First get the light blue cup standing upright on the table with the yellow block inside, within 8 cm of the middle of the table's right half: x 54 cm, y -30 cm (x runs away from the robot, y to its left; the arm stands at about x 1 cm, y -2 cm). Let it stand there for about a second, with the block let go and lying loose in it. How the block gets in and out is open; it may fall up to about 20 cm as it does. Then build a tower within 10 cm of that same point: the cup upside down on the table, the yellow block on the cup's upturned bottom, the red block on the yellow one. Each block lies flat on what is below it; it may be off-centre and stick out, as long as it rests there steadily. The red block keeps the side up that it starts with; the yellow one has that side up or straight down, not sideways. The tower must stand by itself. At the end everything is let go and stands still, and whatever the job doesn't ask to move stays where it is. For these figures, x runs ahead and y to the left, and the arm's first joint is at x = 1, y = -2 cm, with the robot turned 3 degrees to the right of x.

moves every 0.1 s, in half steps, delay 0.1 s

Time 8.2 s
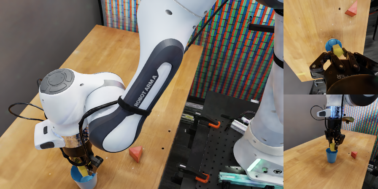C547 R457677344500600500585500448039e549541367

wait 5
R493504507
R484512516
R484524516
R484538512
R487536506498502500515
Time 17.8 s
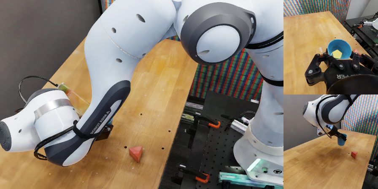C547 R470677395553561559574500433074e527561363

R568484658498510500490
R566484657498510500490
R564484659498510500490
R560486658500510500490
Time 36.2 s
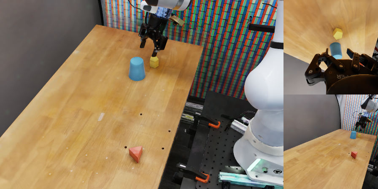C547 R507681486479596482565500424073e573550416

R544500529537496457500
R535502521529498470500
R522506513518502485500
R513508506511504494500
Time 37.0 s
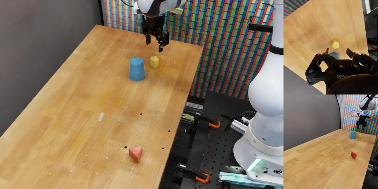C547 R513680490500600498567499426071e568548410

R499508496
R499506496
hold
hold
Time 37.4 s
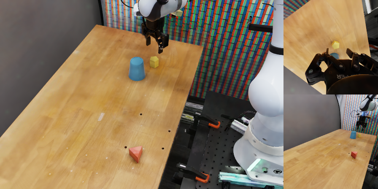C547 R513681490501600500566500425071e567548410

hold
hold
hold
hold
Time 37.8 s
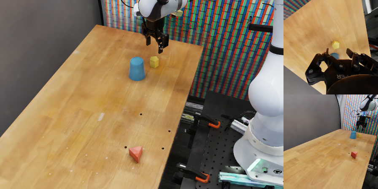C547 R513681490501600500566500425071e567548411

hold
R498524502498498502500
R497546506
R497576506
R497604508498496502500
R499602508
R501592508
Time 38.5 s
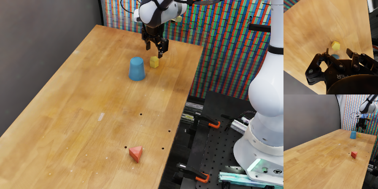C547 R513691489500600500567500425071e566551413

R500560514
R499534518
R499514520
R499508520
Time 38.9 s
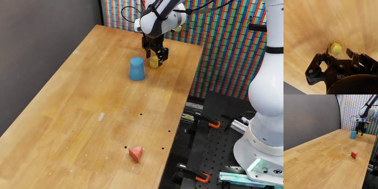C547 R513697488500600499567499426071e564555417

R499508520502500500460
R499510518500500500460
R500512514500498500460
R499512510500498500460
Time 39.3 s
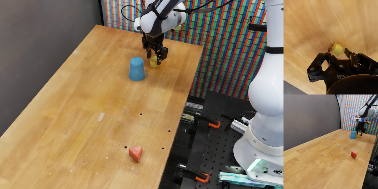C547 R513697490500600500567500425049e564555417

R499510506500498500460
R500504502500498500460
R500504500500498500461
R500504498500498500461
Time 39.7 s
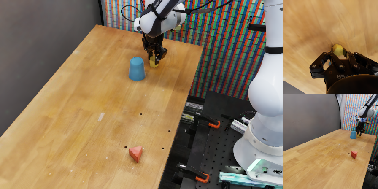C547 R513698490500600500567500426038e564556418

R500504498500498500461
R500504498
R502504498
R502504498
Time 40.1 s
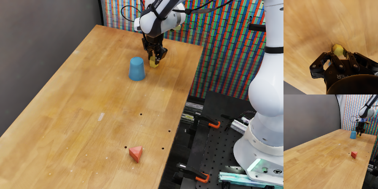C547 R513698490500600500567500426038e564555418

R500504498
R500504498
R500504498
R502486498
R502468498
R502422498
R502374498
R490332484
R478308469
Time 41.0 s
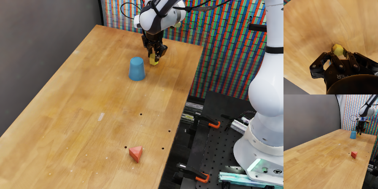C547 R513690492500600501568501427038e565552415

R442340429
R414384396496504501490
R406444383494506499490
R410486382494506499490
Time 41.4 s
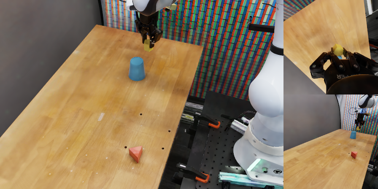C547 R502672485500600502569502428038e566545406

R437504408494508499490
R463506438496508499490
R485498467498508500490
R494490483500508502490
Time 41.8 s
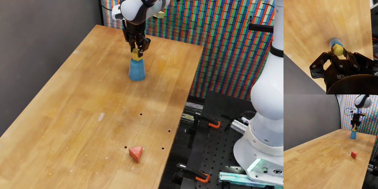C547 R493675474501600500570499428038e563545404

R497484490500508502490
R497480490502508502490
R497480490500506502490
R497480490500506502490
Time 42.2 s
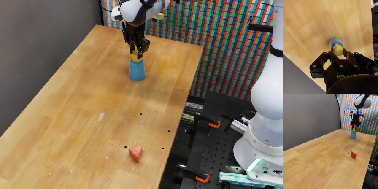C547 R493676474501600500569499428038e563545404

R497480490
R499480490
R500484488
R504490488
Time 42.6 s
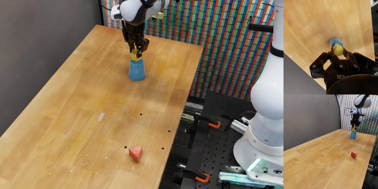C547 R492674474500600500568500426038e563545403

R505496491
R505500495
hold
hold
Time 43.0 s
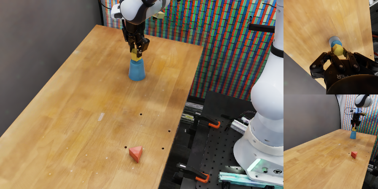C547 R493673473500600500567500426038e564544402

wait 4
R497500504
R497506506
R497512508
R495518509
R494524511
R492522511
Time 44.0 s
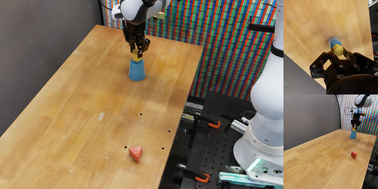C547 R494674472500600499567499426038e564544402

R492518513
R492514515
R492510515
R492510515504500501531
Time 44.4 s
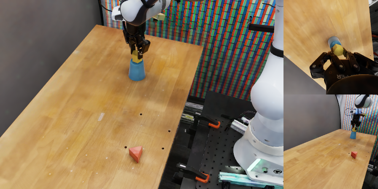C547 R494675472501600499567499426038e563545403

R492510513502498500531
R495508509502498500531
R497506508502498500524
R499504506502498500515
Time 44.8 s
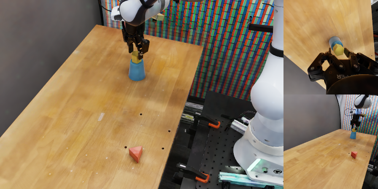C547 R492676474500600499567499426063e563545404

R502500502502498500507
R504500501
R504498501
R504498499
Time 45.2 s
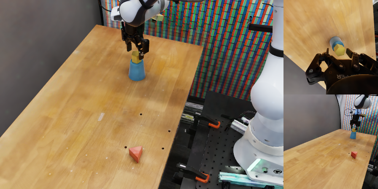C547 R492677474500600499567500426070e563546405

R504498499
R504498499
R502498498
R503498496
R503498496
R503498496
R503476496
R503454496
R504428462500506498500
R507410424500510498500
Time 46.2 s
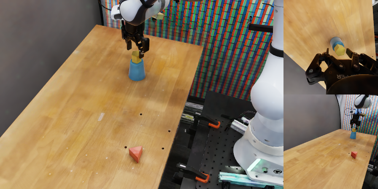C547 R492673475499600501568501426070e564544402

R510424366498520498500
R510444322496526499500
R516472294496530499500
R521488289496532499500
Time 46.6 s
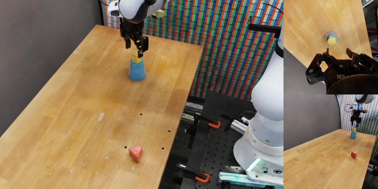C547 R491665456500600501562500421070e568537390

R522504297498534500500
R521514303500536502500
R520524311500536502500
R519530313500536502500
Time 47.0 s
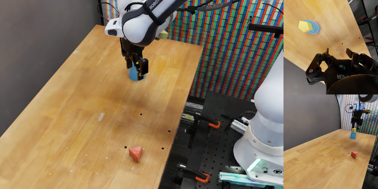C547 R493668427501600500551499414070e572532377

R517534317500534502500
R515534318502534502500
R514534320502534502500
R512534322502536502500
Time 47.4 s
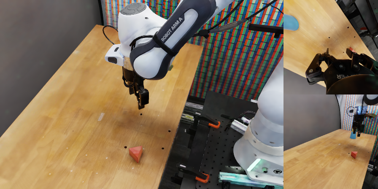C547 R494675399501600500538499408070e574531368

R512530338502534502500
R509528354500532502500
R506518392500526502500
R501510421500520502500
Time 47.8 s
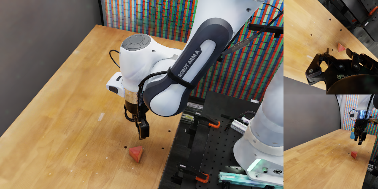C547 R496680376501600500527500404070e574530363

R498504455500516502500
R495500477498512502500
R494498489498510502500
R493496491498508502500
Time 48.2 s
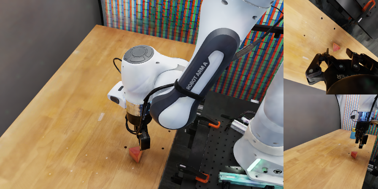C547 R497681371501600501524501403070e574530362

R493496491498508502500
R495496491498508500500
R495496491
R495496493
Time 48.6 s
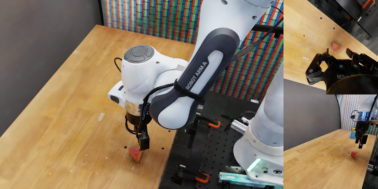C547 R497681371500600500521500402070e574530362

R497496495
R496496499
hold
hold
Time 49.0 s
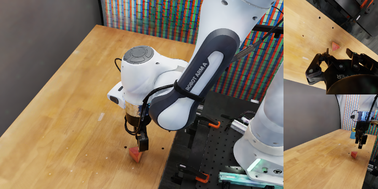C547 R496681370500600500520500402070e574530362

hold
hold
hold
hold
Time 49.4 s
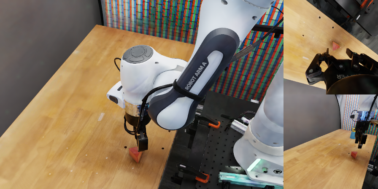C547 R496681370500600500520500402070e574530362

hold
hold
hold
R495522495
R487546492
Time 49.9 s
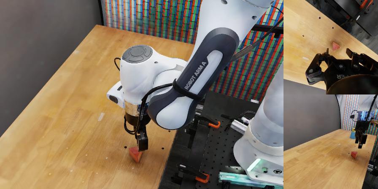C547 R496681370501600500520500402070e573531363

R486578488
R484606484
R488606484493502503500
R492598485492504501500
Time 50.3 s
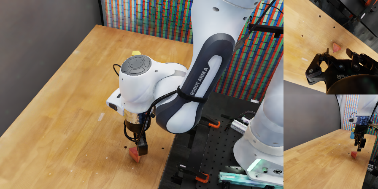C547 R496690370501600503521503402070e566533369

R492570485492502501500
R490544484
R488524486
R490514488
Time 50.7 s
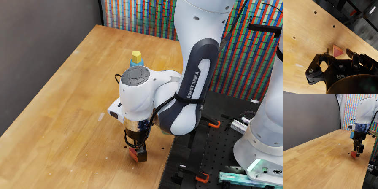C547 R495697369502600500519500402070e557537375

R493512491499500504460
R499512492500500502460
R501510494500500502460
R502508498500500500460
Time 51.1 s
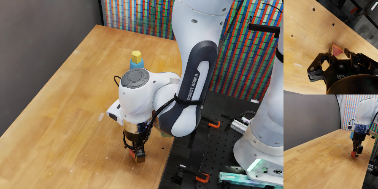C547 R494698368500600500519500402048e556538375

R502504500500500500460
R502502502500500500460
R502502502500500500460
R501478504500500500460
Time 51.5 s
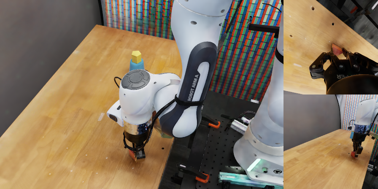C547 R494698368500600500519500402041e556538375

R503456507
R502414543
R506378582
R512354623
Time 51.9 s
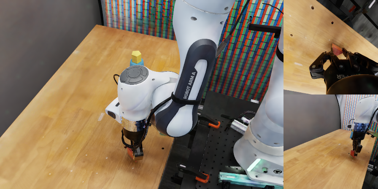C547 R492692371500600497517497402041e561536373

R519346644506496499490
R520354653506494499490
R520366653504494499490
R517390658
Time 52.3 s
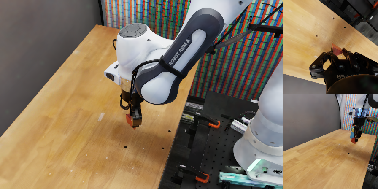C547 R493672394499600501518501402041e575530366

R513410662
R510436667496496497490
R507454675494494497490
R502474678494494497490
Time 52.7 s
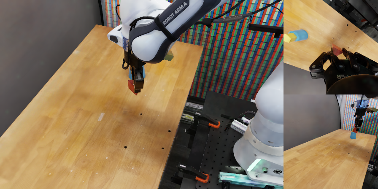C547 R494660421498600503517503401041e579530368

R498490680494494497490
R494502679492494497490
R490506680493492495490
R486514666492492497490
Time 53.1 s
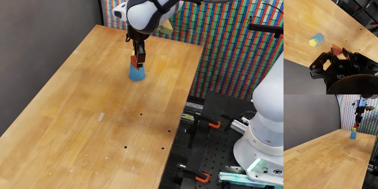C547 R496659449499600503516503401041e574533380

R484520653492492497490
R484526611492494499490
R485526575494494499490
R485516536494492499490
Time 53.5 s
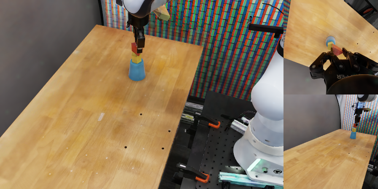C547 R496663469500600502516502401041e568538393

R488504512494492499490
R490492499496492499490
R495488495496494499490
R497486492496494499490
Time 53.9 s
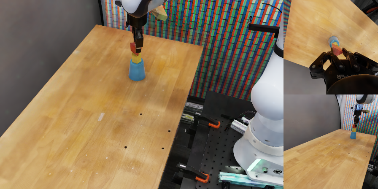C547 R494665472500600502517502401041e566540397

R497488492496494499490
R497488492496494499490
R497490492
R499494494
